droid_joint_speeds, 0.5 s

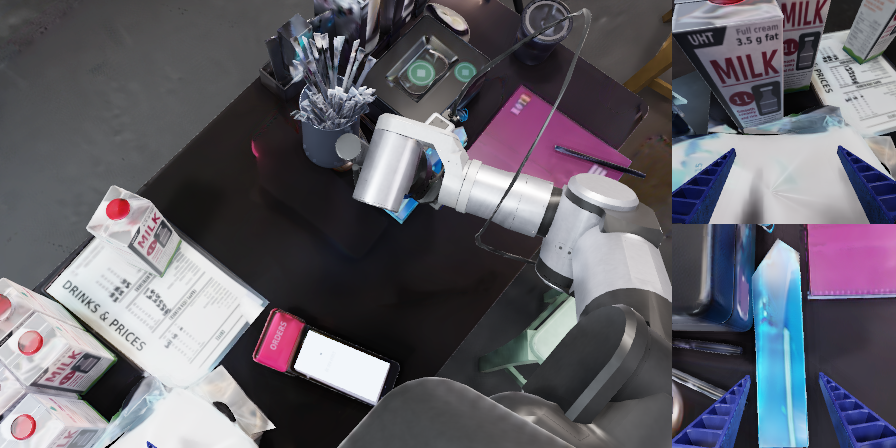R joints -25 -46 23 -86 -26 90 18, 344 -437 26, 3 -44 -90, -100 -7 1, 70. L joints 25 11 -6 -133 14 47 94, 343 214 112, 79 -14 -59, -15 -99 3, 103. Camera 156 -31 1038, 22 -23 -95, -73 -69 0

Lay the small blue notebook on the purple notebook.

[-0.02, 0.02, 0.08, 0.19, 0.20, -0.13, 0.02, 0.33, 0.00, 0.00, 0.00, 0.00, 0.00, 0.00, 0.00, 0.00]
